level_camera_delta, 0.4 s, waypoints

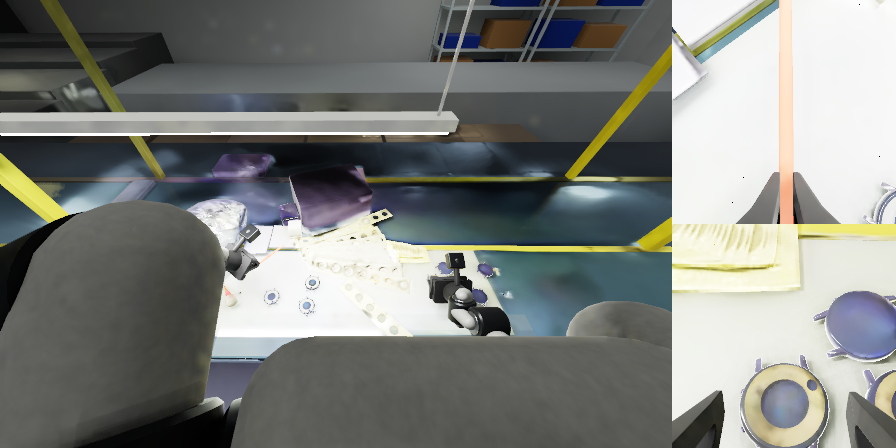R 315 646 387, -1 62 79, 100 0 1, 56. L -250 607 421, 36 82 45, 79 -1 -61, 6. Base. Camera 685, 0 72 70, 100 1 0

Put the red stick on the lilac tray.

R502499501500501500501 L452505542499446503495 B500500500
